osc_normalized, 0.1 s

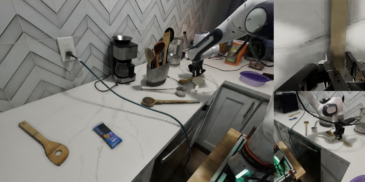R 519 -354 15, -1 -29 -96, -100 4 0, 22. Camera 77 617 468, 64 -55 -54, -62 -78 6

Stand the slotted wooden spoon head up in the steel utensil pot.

[0.000, 0.001, 0.003, -0.001, 0.000, 0.004, 1.00]
